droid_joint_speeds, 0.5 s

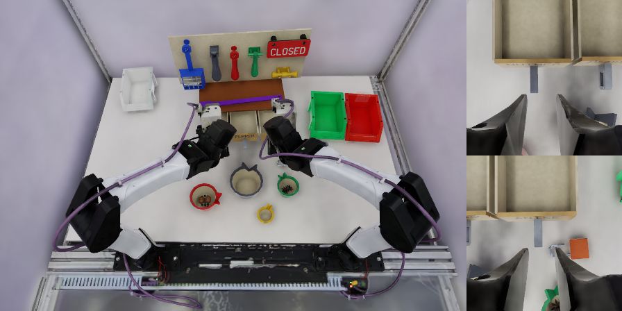R joints 41 85 59 -18 30 26, 335 -102 145, 78 4 -62, 5 -100 0, 30. L joints -45 85 61 -23 -34 -36, 323 92 152, 79 -1 -62, 5 -100 8, 30. Camera -166 14 957, 49 3 -87, 1 -100 -3

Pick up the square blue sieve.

[0.00, 0.01, 0.01, -0.01, 0.00, 0.01, 0.64, 0.24, 0.01, 0.14, 0.26, 0.09, 0.38, 0.47]
